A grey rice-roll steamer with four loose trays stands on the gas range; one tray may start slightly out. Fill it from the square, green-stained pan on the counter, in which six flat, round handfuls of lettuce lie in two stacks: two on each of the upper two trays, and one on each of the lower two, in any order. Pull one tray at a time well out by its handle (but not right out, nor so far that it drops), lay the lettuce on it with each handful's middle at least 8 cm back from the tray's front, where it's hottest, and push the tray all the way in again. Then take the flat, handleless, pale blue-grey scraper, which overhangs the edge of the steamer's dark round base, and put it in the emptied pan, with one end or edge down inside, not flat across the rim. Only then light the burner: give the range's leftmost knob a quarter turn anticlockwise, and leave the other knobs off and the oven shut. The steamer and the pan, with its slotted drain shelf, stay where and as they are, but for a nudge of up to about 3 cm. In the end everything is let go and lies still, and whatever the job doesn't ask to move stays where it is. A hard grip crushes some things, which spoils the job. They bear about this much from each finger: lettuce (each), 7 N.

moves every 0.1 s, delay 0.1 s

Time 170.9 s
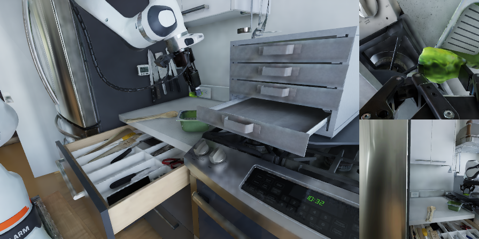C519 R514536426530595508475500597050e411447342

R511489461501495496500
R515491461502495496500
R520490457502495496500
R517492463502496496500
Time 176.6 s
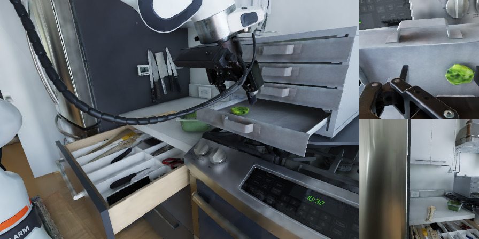C519 R535533367532592521446500584088e401444329

R470503458499494502500
R475502466500495501500
R478515477500497501500
R481528487
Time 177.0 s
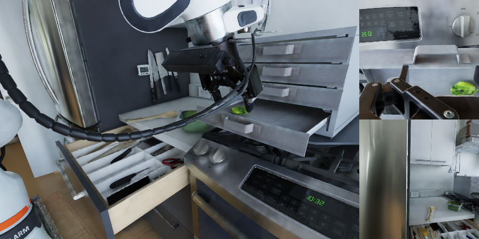C519 R529535356531592523441500581088e395444326

R484540492
R490532495
R501521502
R511511509
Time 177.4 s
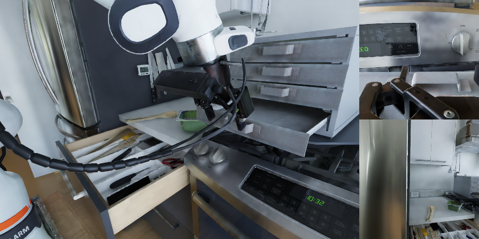C519 R524545354530593523441499581088e395444326

R518504514
R522502515
R525500514
R526500514
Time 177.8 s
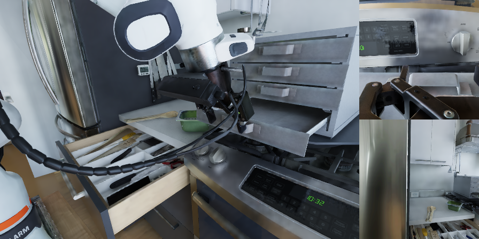C519 R527546358530593523440500580088e398444326

R526500514
R526500515
R531500520
R537500524
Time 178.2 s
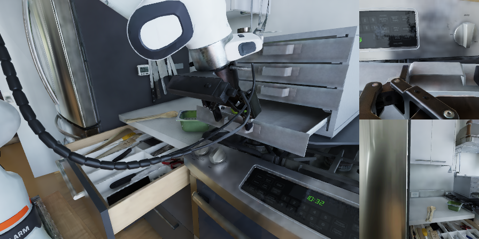C519 R532546361530593523439500579088e403445328

R544499530503502497500
R549499534506501493500
R548500533507501491500
R548500532508500490500
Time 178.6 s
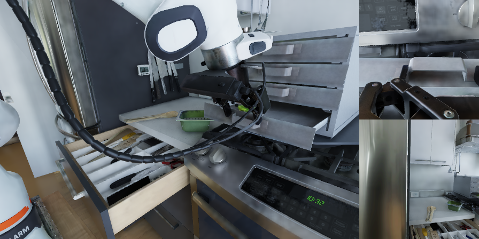C519 R540545367534590526440499580088e410445331

R549500532508500489500
R547499531508500489500
R547499531507500488500
R545499531507499489500
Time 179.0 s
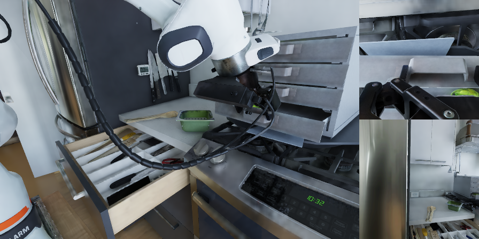C519 R552545376545582535441499581088e418447335

R542499529506499490500
R539498526506499491500
R533498521504499494500
R528498517502499496500
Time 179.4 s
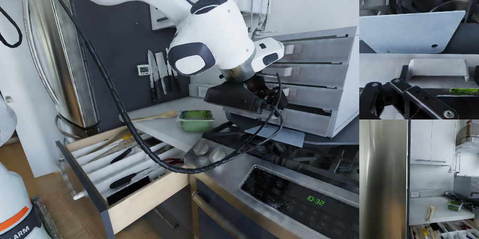C519 R560545382552576539441499580088e425450339

R524498515
R522497514
R520498514
R520498514
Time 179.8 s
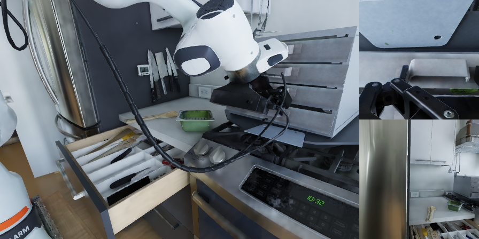C519 R563545384553575540440500580088e428451340

R517499512
R517499512
R517499513
R518499514
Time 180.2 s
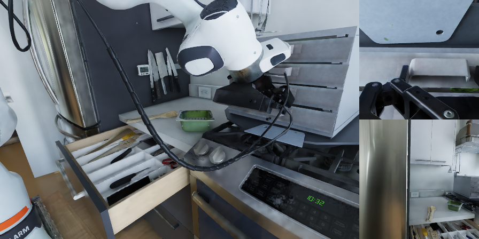C519 R566545385553574540440500580088e429452341

R516499513
R514499511
R512500510
R511500509
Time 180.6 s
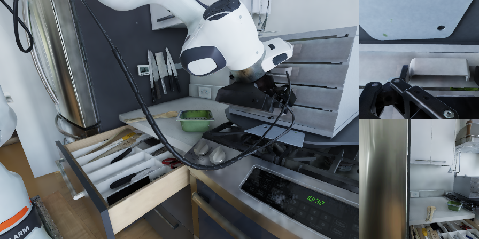C519 R567545386554574540440500580088e430452341

R511500509
R511500509
R511500509
R511500509
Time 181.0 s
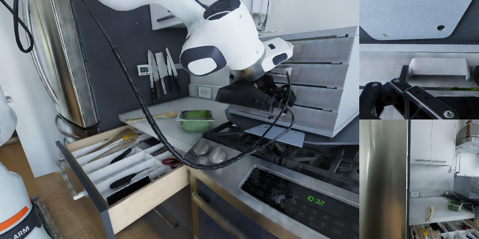C519 R567545386554574540440500580088e430452341

R499500500
R487500491
R475500482
R472499480
R471496485492499498500
R474493493485498496500
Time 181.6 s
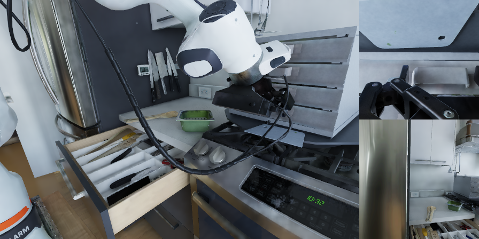C519 R564546382554575538441502580088e428451340

R474493500479496495500
R475495504480497496500
R477497502484497497500
R478498497485498497500
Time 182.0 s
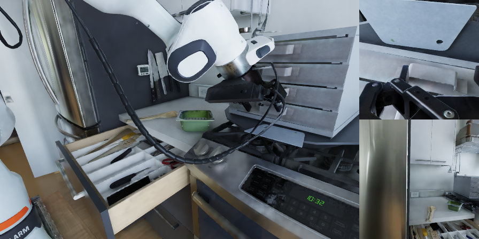C519 R560545383556578526438519576088e424449339

R481499494488499498500
R480498494485498497500
R478499494481497496500
R475499494478496495500
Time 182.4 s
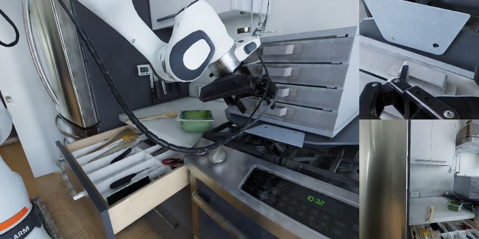C519 R556545384559579515436536568088e421448338

R473500492476496494500
R474499489475496492500
R476498486476497490500
R477498485477498488500
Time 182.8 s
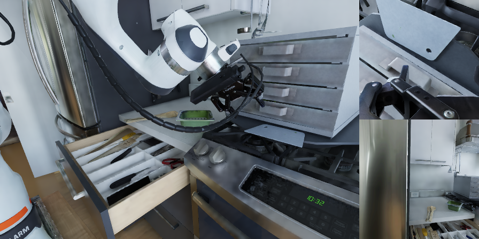C519 R550546384565576500435556551088e419447336

R478498485478499485500
R479498486479499484500
R481497486480500482500
R482496486481500480500
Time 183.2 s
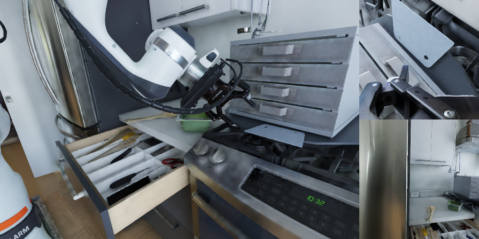C519 R544548382575564487442574534088e416447336

R483494487482500478500
R484493488484500478500
R488492489489500483500
R489491490491500483500
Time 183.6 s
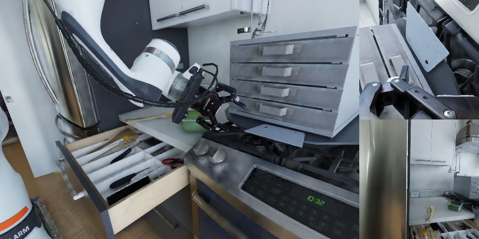C519 R540549381586546478457588518088e414447338

R491490489492500483500
R491490490492499483500
R490492492492499481500
R491493493492499480500
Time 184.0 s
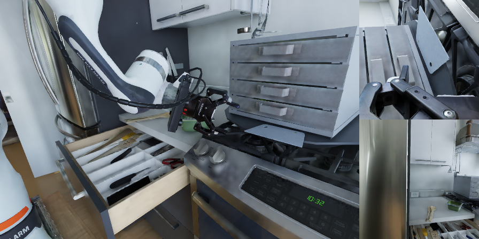C519 R538548379592531476470595510088e414447340

R492495495493499481500
R495497497496499487500
R499496498498499492500
R501494498500499495500
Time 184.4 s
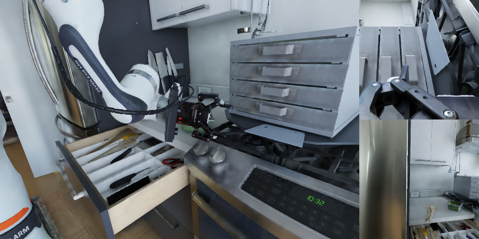C519 R535549378595518475482598504088e415447342

R502492498500500495500
R502492498500500496500
R501492498500500496500
R501495498500500497500
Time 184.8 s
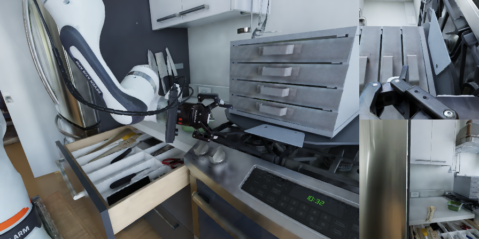C519 R536548378596516475484599503088e415448342

R500497498
R499498499
hold
hold
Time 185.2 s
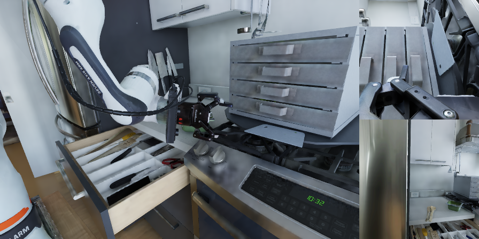C519 R536547378596514475486599503088e415448342

hold
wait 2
R504514498500500500460
R507526497500500500460
R510535497500500500460
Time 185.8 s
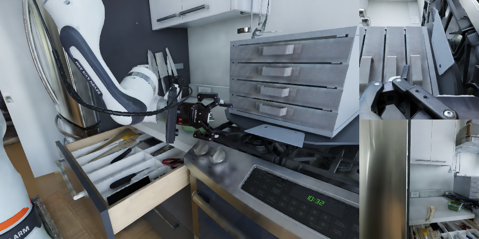C519 R536548378596514476486599503081e416448343

R517531496500500501460
R523521496500500501464
R523511498500501500473
R524505498500501500482
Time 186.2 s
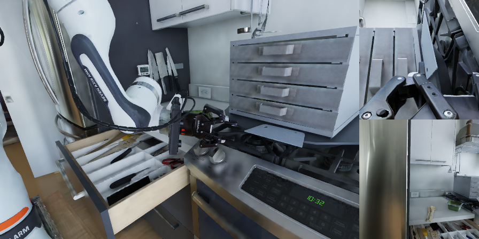C519 R538555376596514476486599503043e421450346

R522504500500501501491
R521504500
R519505500
R518506500
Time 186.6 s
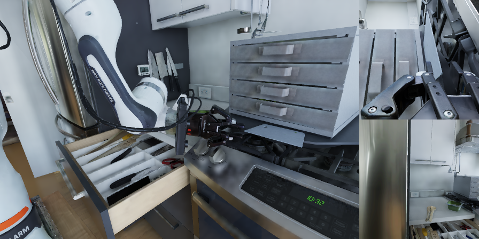C519 R543554375596512475488599503030e424451347

R518507500
R518507500
R516507500
R513507501
